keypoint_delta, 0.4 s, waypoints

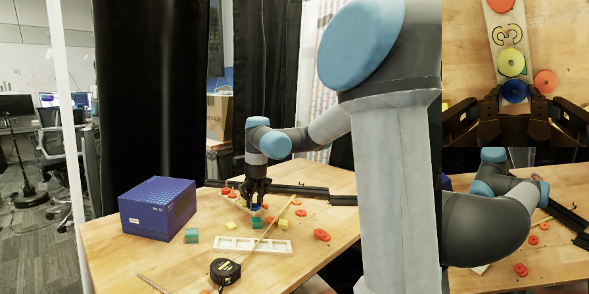R 109 406 779, -2 100 3, 87 0 49, 33. Camera 444, -1 25 97, 100 3 0

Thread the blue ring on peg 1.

R497502505489501482521501500
